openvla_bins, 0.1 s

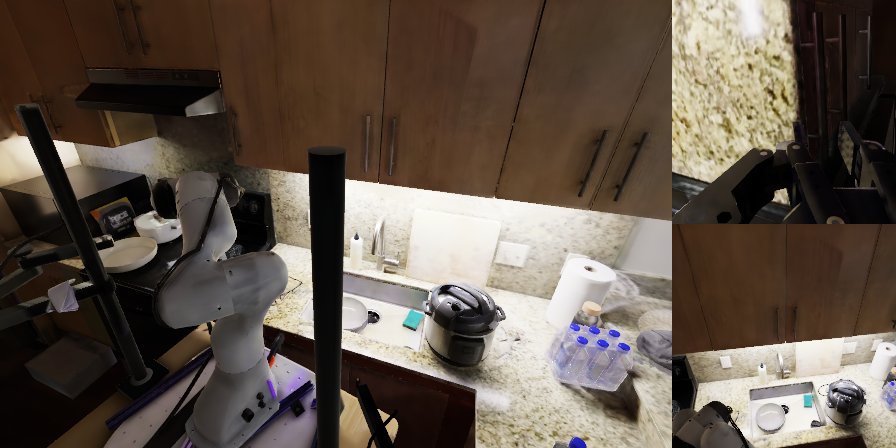R -459 375 1340, 18 56 81, -42 79 -46, 30. Camera 1182, 0 -88 -48

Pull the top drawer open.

125 135 132 135 124 124 87
